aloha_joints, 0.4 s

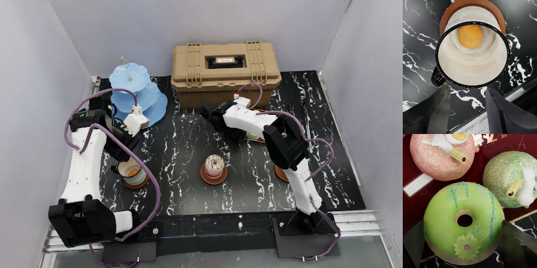R joints 41 128 98 -59 45 71, 381 -108 43, 46 -53 -71, -57 -79 22, 63. L joints 7 75 72 -76 14 50, 225 312 185, 23 -21 -95, -70 -71 -1, 32. Camera -163 50 934, 52 0 -86, -4 -100 -2
[0.114, 1.302, 1.257, -1.325, 0.248, 0.865, 0.35, 0.723, 2.237, 1.707, -1.032, 0.782, 1.232, 0.69]

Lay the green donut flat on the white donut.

[0.114, 1.302, 1.257, -1.325, 0.248, 0.865, 0.34, 0.727, 2.214, 1.799, -1.161, 0.780, 1.237, 0.50]
